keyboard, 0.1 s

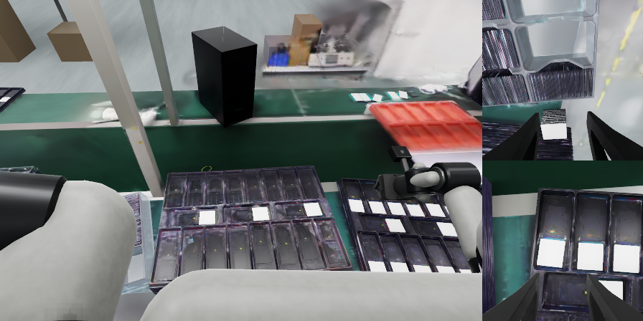R 433 566 425, -1 85 52, 100 1 0, 41. L -430 581 189, -8 100 -1, 25 1 -97, 41. Base. Camera 656, 1 73 69, 100 -2 0

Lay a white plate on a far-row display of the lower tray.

B 1 5 0.1
